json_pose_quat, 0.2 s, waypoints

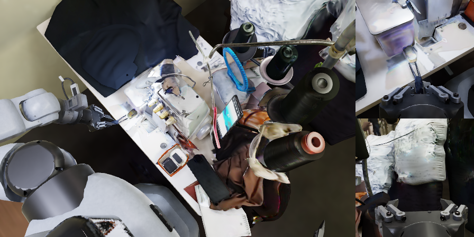R 413 -319 241, 91 29 -29, 30 -96 -3, 90. L 171 383 16, 45 -22 -87, -45 -89 0, 16. Camera 138 -16 973, 22 25 -94, 75 -67 0
{"right": {"position": [0.413, -0.319, 0.241], "rotation": [0.100, -0.796, -0.112, -0.587], "gripper": 0.090}, "left": {"position": [0.171, 0.383, 0.016], "rotation": [0.058, 0.939, -0.226, 0.252], "gripper": 0.016}}

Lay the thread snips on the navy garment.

{"left": {"position": [0.171, 0.394, 0.019], "rotation": [0.058, 0.939, -0.226, 0.251], "gripper": 0.000}}
